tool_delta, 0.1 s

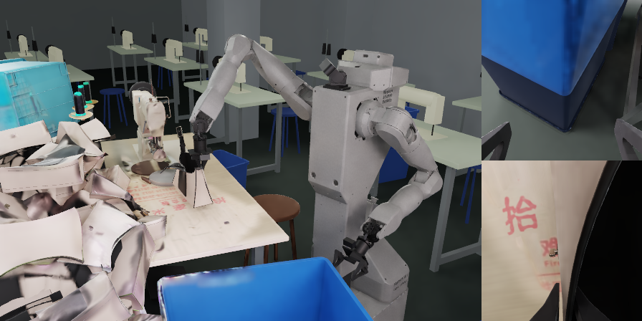R -176 730 1880, 1 100 0, -96 1 -27, 9. L 398 1012 1499, -63 54 -56, -66 0 75, 89. Base. Head -46 48. Camera 879, 0 34 94, 100 0 0

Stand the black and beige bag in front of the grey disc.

R478490501500498501491 L500500500500500500500 B500500502
